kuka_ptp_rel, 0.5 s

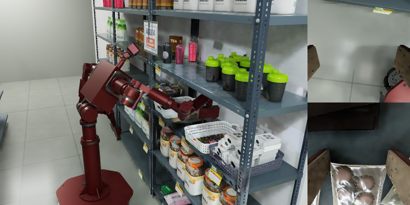R joints 5 43 66 -72 59 113 -64, 690 -515 13, 4 10 -99, 93 -36 0, 54. L joints 63 89 -75 -78 8 53 -19, 383 404 -417, 23 0 -97, 1 -100 0, 74. Base. Head -30 56. Camera -482 -1849 814, 46 82 -34, 87 -49 0

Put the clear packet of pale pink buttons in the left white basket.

R: PTP_REL {A1 -3.15, A2 -3.81, A3 8.88, A4 4.63, A5 14.24, A6 -0.87, A7 -6.59}
R: GRIP(42.4)
SET_base({forward 0.0, left 0.0, turn_left 0.05})
